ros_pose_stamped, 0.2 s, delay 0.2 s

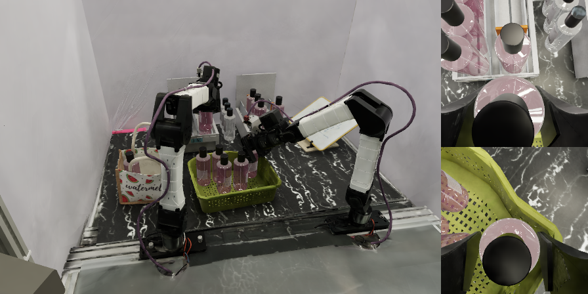R 316 -10 98, 63 51 -59, 63 -78 0, 70. L 471 143 232, 85 -2 -52, -2 -100 0, 52. Camera -653 264 776, 83 -14 -54, -16 -99 0
right_pose: {position: {x: 0.3159, y: -0.0101, z: 0.0977}, orientation: {x: -0.841, y: -0.299, z: -0.427, w: 0.149}}
right_gripper: {position: 0.0698}
left_pose: {position: {x: 0.4706, y: 0.1426, z: 0.2321}, orientation: {x: 0.871, y: -0.011, z: 0.491, w: 0.006}}
left_gripper: {position: 0.0520}

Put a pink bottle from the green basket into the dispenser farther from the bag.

right_pose: {position: {x: 0.3180, y: -0.0102, z: 0.0951}, orientation: {x: -0.840, y: -0.298, z: -0.428, w: 0.150}}
right_gripper: {position: 0.0299}
left_pose: {position: {x: 0.4707, y: 0.1431, z: 0.2322}, orientation: {x: 0.871, y: -0.010, z: 0.491, w: 0.005}}
left_gripper: {position: 0.0108}
